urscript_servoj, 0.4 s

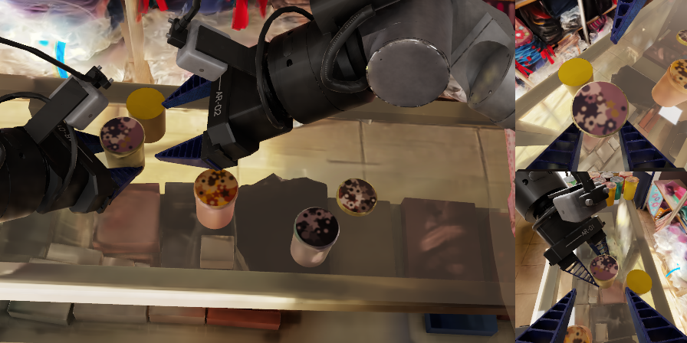R joints -80 -18 48 -79 -79 57 -109, 404 231 117, 7 81 -59, 100 -9 0, 65. L joints -1 66 7 -105 101 54 139, 414 283 40, 51 -61 -60, -77 -64 0, 42. Camera -1 203 738, 49 -9 -87, -5 -100 8
servoj([-1.3909, -0.3170, 0.8422, -1.3793, -1.3875, 0.9943, -1.8954]) # right
rq_move(94) # right
servoj([-0.0141, 1.1519, 0.1141, -1.8334, 1.7697, 0.9441, 2.4187]) # left
rq_move(152) # left

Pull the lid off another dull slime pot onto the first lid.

servoj([-1.4204, -0.2650, 0.9096, -1.2770, -1.4137, 0.9168, -1.9335]) # right
rq_move(91) # right
servoj([0.0114, 1.1194, 0.1375, -1.8929, 1.7148, 0.9538, 2.3745]) # left
rq_move(255) # left
